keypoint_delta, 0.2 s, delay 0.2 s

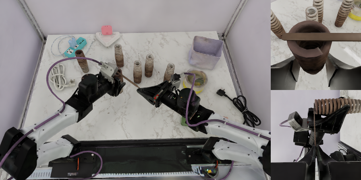R 19 676 385, -77 4 64, 4 100 -3, 3. L -80 757 481, 62 25 74, 77 -1 -64, 47. Camera 936, -1 87 49, 100 1 0

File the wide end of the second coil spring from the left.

R476522521502533501506523499 L501494502466495531535494474
